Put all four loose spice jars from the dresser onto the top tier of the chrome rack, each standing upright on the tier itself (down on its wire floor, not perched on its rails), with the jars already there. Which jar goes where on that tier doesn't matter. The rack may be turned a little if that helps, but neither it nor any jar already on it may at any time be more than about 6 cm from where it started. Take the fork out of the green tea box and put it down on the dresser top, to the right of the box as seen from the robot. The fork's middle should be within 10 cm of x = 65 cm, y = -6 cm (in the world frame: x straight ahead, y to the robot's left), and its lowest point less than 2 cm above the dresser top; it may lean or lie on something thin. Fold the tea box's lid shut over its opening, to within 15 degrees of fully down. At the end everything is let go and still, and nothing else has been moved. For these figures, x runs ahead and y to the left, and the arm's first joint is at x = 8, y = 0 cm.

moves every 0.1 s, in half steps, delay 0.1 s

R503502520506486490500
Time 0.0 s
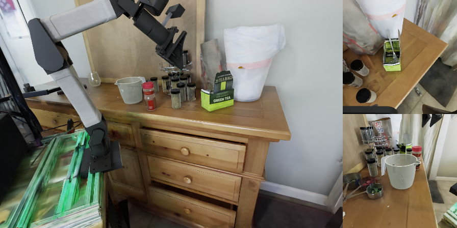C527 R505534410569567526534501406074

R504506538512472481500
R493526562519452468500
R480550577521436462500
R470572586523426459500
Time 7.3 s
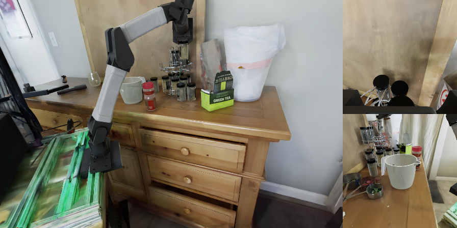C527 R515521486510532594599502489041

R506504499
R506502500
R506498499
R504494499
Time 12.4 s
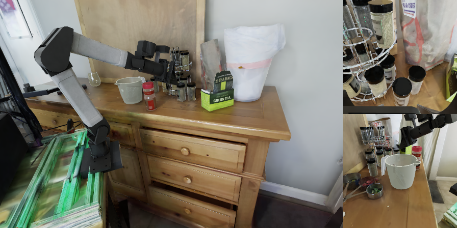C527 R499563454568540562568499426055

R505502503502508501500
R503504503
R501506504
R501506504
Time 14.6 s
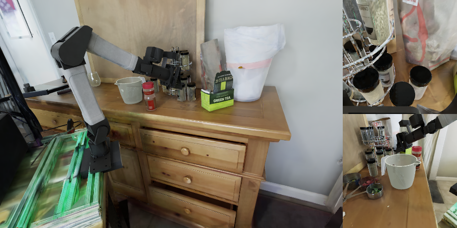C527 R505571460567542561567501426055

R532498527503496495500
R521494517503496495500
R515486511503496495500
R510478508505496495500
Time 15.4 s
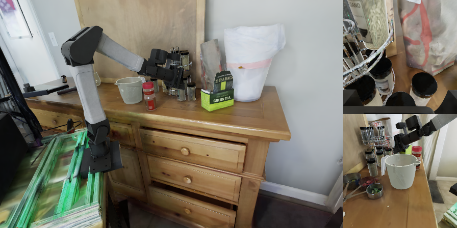C527 R509572463567541562568501427041

R503488503501498498483
R503492503501498498483
R503492503501500498483
R493480496500496500490
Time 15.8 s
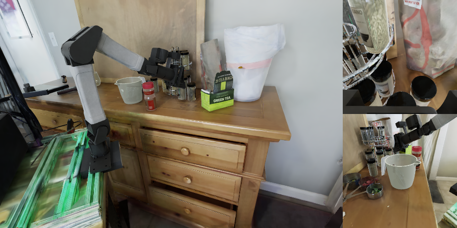C527 R510571464566540563569500428040

R485466489497494503490
R463448474495486505490
R440430460494480508490
R428402461492476510490
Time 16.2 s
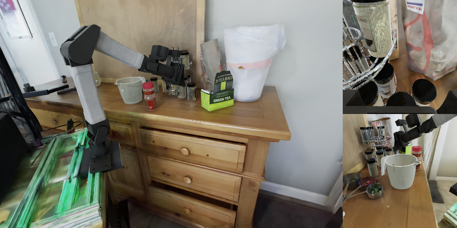C527 R509568463563542565572500430040

R426384469491474513490
R433374486491474513490
R434380490489472513490
R438400493489474513490
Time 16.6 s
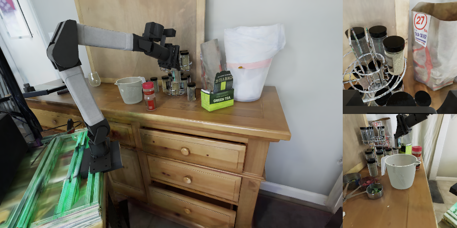C527 R503544462556540573579501439040

R444416498489476513490
R457442517490480511490
R468466537492482510490
R474502544490486511490
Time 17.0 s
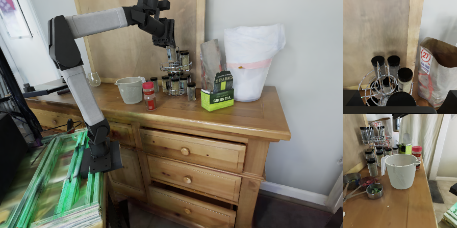C527 R500520465549534580585499448040

R471524547490486511490
R474532527490490511490
R480526511492496508490
R484518500494498508490
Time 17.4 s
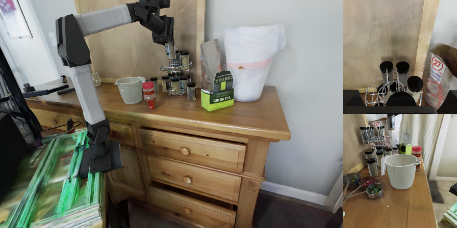C527 R498520472544536582588500453040

R485514498493498506490
R485514498493500506490
R485514498493500506490
R487516499495500505490
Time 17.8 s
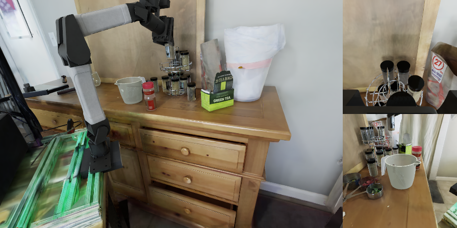C527 R497520472543537582588500453040

R493512498
R499508496
R501506496
R501504498
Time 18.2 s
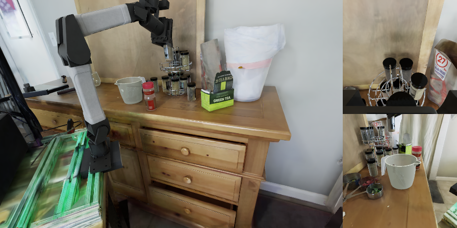C527 R496522472542539582589501454040

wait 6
R512508514
R525512527502500500490
R534514537
R543514547
R539506542507498494490
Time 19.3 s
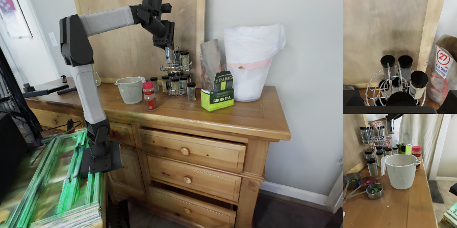C527 R498526474541543581589502454040

R532492535510498489490
R523486525513500486490
R519502520512500489490
R517520516508500492490
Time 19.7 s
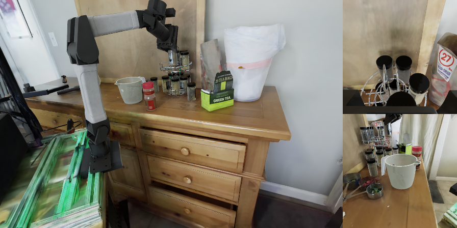C527 R501529477541542581589502454040

R511526512506498492490
R503532503503500497490
R500532500503500497490
R500506500505500495490
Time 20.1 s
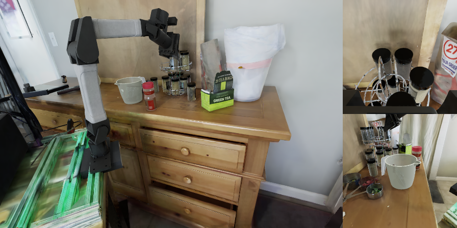C527 R502537478541542581589502454040

R500504498
R500504500500498498516
R500504500500498498516
R500504500500498498514
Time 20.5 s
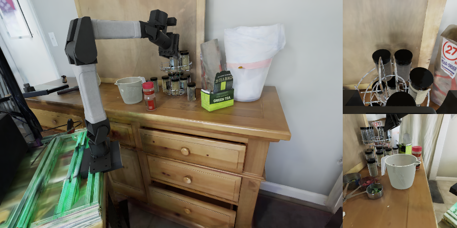C527 R502537478542540581589501454050

R500506500
hold
hold
R502492501
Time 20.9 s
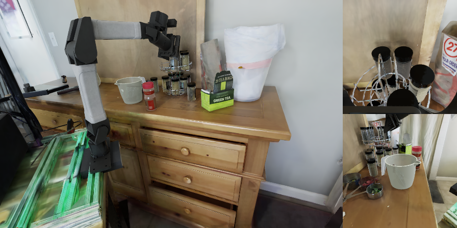C527 R502539478542541581589502454054

R495482487
R484474471500500500500
R478474454497500503500
R471476441494500508500
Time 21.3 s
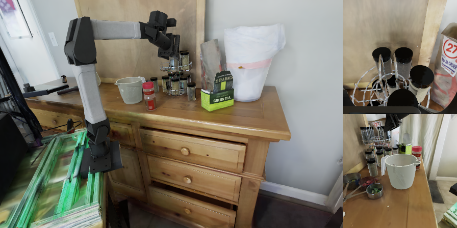C527 R502537477542540581589501454054

R490488436495502505500
R507504436499502502500
R529542437500504500509
R544568439501506498509
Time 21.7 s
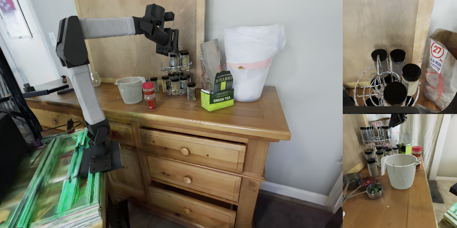C527 R502533469545538581587500451057

R556580444503508495514
R562578451506508492508
R554566460506508490507
R549558467506506492500
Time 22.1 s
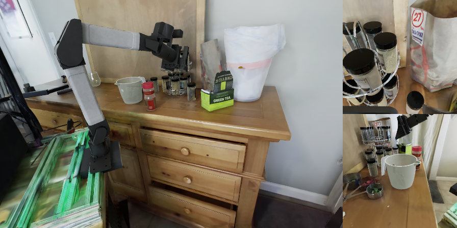C527 R510551458550542576583501444074

R535554477503504497500
R526558481499502504500
R516546492498500507500
R510536498498498507500
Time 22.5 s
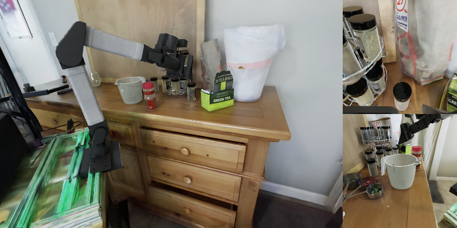C527 R514559452554541573581500441073

R504522501
R502516501
R502518501
R502518500
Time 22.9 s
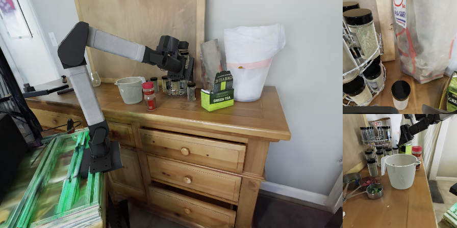C527 R515560452554541573580500441073

R502518500
R501516498
R500508500
hold
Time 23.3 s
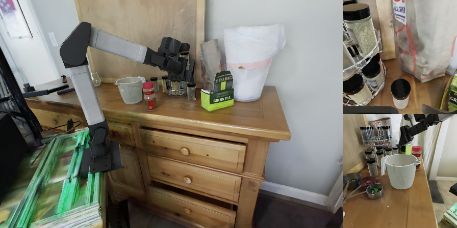C527 R515562452553543574581501441073

hold
hold
R514508515501502498500
R528516528
R542522545503504495494
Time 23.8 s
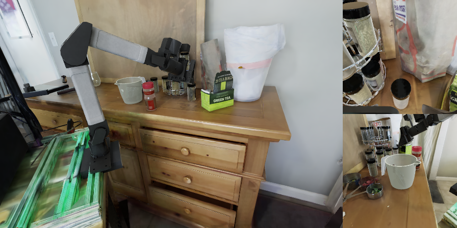C527 R516564453552543574581501442073

R552516557504504493494
R546502560504504493493
R541486558506502490500
R533468539508504490493
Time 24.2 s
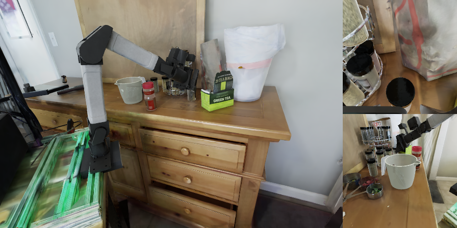C527 R520575459549547573582503443063

R527462526508506490500
R523460517506506490500
R520460515506506490500
R519462516506506492500
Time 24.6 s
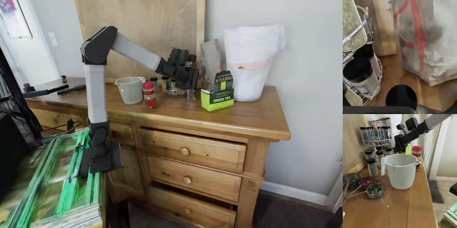C527 R521575461549546574582502443059

R518464514506506492500
R514468513505504495500
R508480508503504495500
R503494503
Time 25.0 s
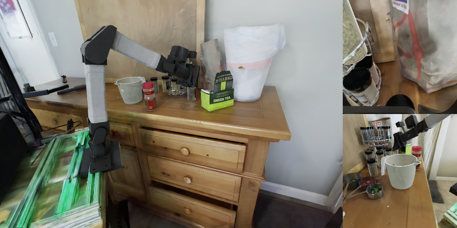C527 R524571463552543574581501442059

R500504500500502502463
R498504499500500502463
R498504499500500502477
R498506499498500500482
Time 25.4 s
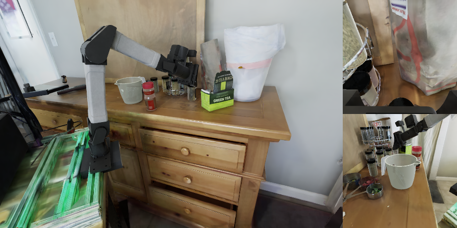C527 R524570463553542573581501441041

R498506499498500500482
R498504499498500500482
R486484493499498502490
R472462488497498505490
R438442475496500507490
R403420461494502508490
R377390461494504508490
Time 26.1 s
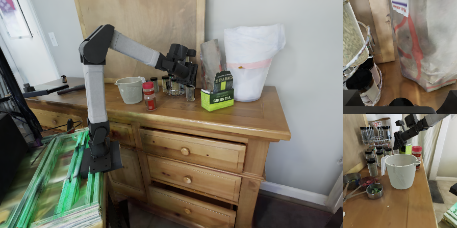C527 R521568462552545572580502441041

R365382464494506508490
R367390478490506511490
R375394488488510511490
R386392506488510509490
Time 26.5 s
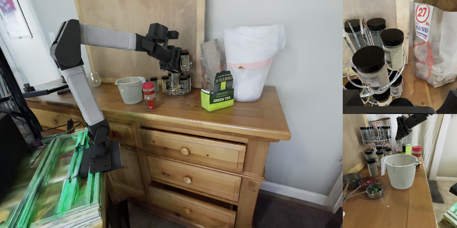C527 R502548462552545572581501441041

R392390513489510505490
R413396532494510501490
R436406549498508499490
R474434569501506498490
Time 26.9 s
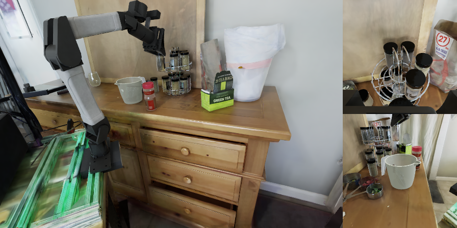C527 R486527471552543574582500442041

R498460583502504500490
R509500568497502503490
R512518555493502504490
R505516521493502504490
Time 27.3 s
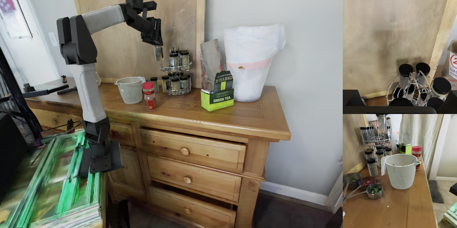C527 R485521487552540575582500443041

R499502504
R494490491
R495484489
R495484489
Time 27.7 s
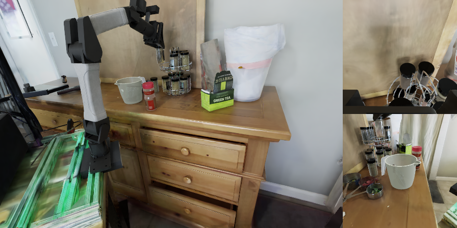C527 R486524489552543574582500442041

R493488489
R495488489
R496492491
R496492493
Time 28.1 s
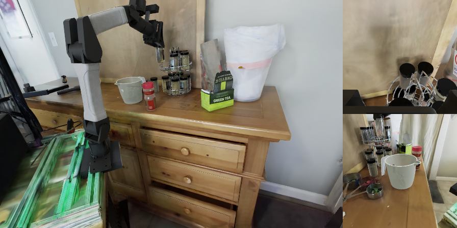C527 R485523489552543573581500442041

R497492495
R497490497
R497488497
R497488497
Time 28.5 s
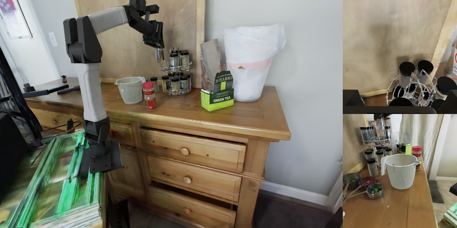C527 R485524488552544573581500442041

R497490497
R498490499
R498492499
R500492498
R500494498
hold
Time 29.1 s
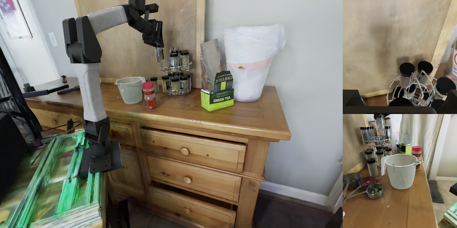C527 R485522488552544573581500442041

hold
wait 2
R509508518
R517512535498500500490
R526508555
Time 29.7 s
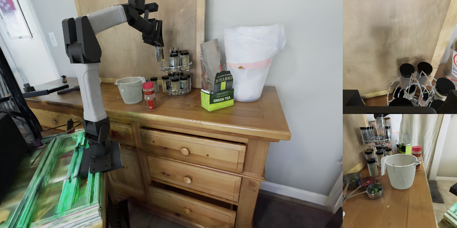C527 R485521488553542574581500442041

R538518575496500501490
R538546577491500504490
R532568568487500507490
R523578550487500507490
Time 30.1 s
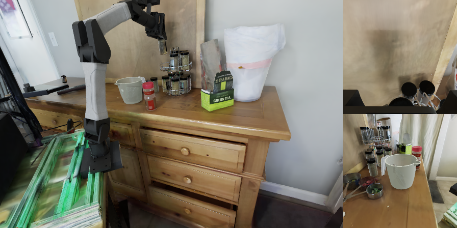C527 R490515497554536576581501442041

R516574539491500504490
R511572528493500504490
R511580528495500503490
R510584522495500503490
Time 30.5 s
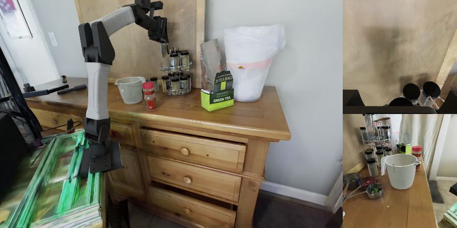C527 R491520501553539575581501442041

R507570519
R505556511502500500490
R501544506502500500490
R501522504
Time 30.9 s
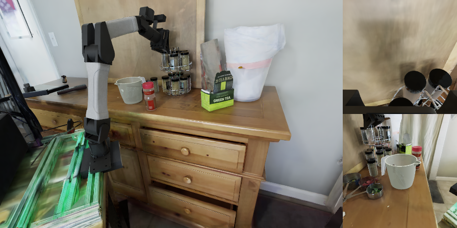C527 R492534502552545572581500442041

R501508506505500497490
R502510508505500497515
R501512506503500497515
R501512506502498500514
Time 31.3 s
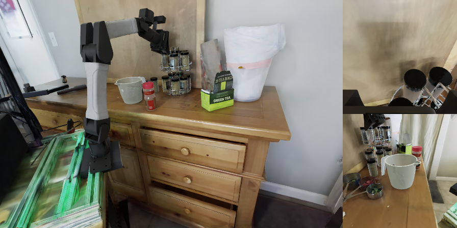C527 R492534502552544573581500442050

R501514506
R501520504
R500520502
R500516500
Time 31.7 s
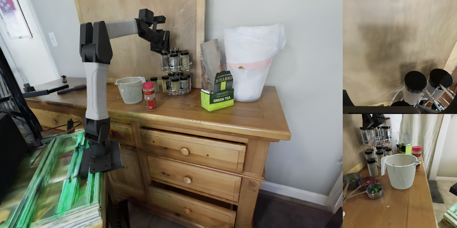C527 R492534502553542574581500442055

R491494488
R481478474498500500500
R469478460493502504500
R457484451489504505500
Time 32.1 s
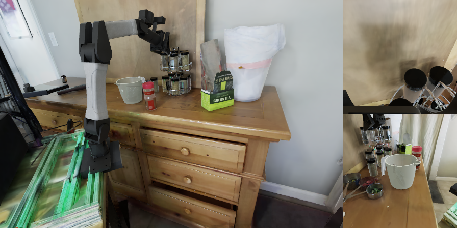C527 R491534501553542574581500442055

R447504456487512507500
R443524463488520509500
R433564474487530514509
R429592481485538514509
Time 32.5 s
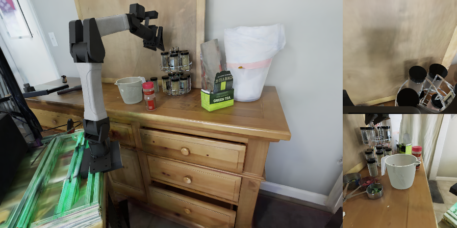C527 R482529497555541573579502439057

R429614487486540516513
R434616494489540515507
R449606494491534513507
R463598499492530508500
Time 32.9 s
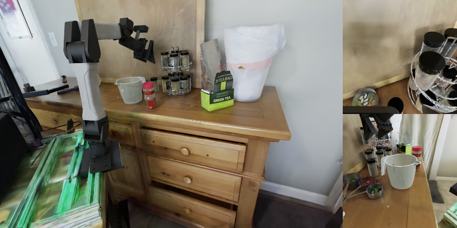C527 R467545497560551562571502430073

R475588500487520507500
R482590503483514504500
R493576504484508504500
R500562500484506502500
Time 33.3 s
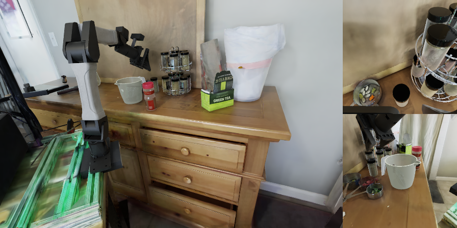C527 R462553497562554557566503425073

R504548501488506501500
R505536503490504501500
R504536501490504501500
R503536503490504501500
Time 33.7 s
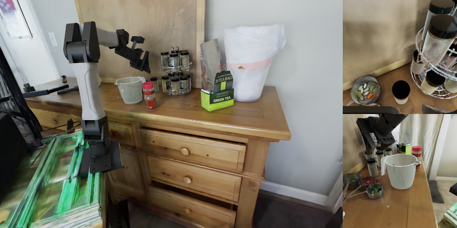C527 R461556496563555555565502424073

R502532501490502501500
R502522500494502500500
R500506498
R499496496
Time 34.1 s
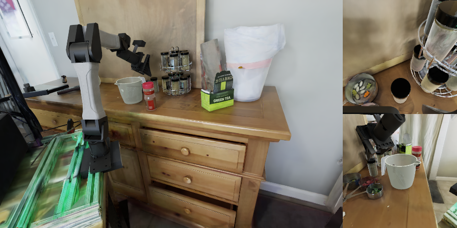C527 R462561497563557552564499423073

R499496496
hold
hold
hold
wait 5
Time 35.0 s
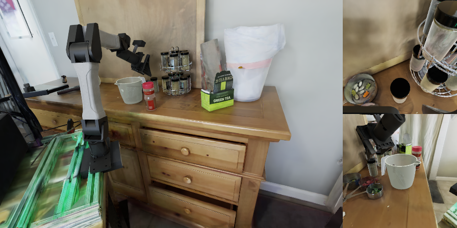C527 R462561497564557551563499423073

R512510515
R524522531504496499500
R539532546506496499494
R549542562508496500494
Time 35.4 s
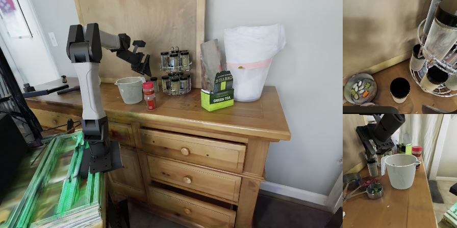C527 R462561497564557551564499423072

R553552555504498501493
R549550547502498501500
R533524539504496501493
R520500538510496499500
